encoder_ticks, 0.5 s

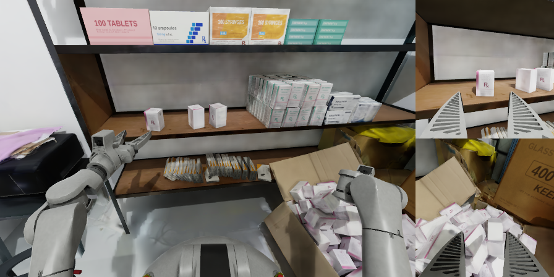R joints -68 -4 25 -118 28 -70 -53, 329 -608 -155, 37 -70 -61, -76 -60 24, 86. L joints 80 0 -20 -129 -5 30 -24, 490 309 63, 99 -12 -1, -12 -99 2, 99. Base. Camera -124 25 387, 87 -1 -49, -1 -100 0
1274,1998,2327,705,2363,1253,1441,86,2961,2051,1820,577,1988,2394,1775,99,0,0,2048

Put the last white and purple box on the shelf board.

1323,1962,2364,883,2300,1328,1492,86,2961,2051,1820,577,1988,2394,1775,101,0,0,2048
